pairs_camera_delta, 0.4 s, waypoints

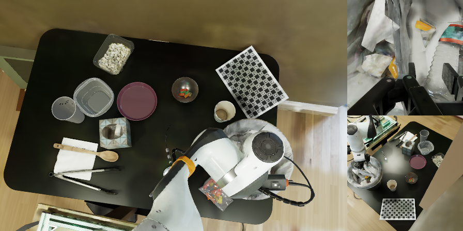R 251 145 888, 14 22 97, -99 2 13, 40. Camera 1188, 0 -22 -98

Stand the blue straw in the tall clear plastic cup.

position x=-41 y=+9 z=-49 rotation rx=+1.5 ry=+0.8 rz=+4.7 grip=-5
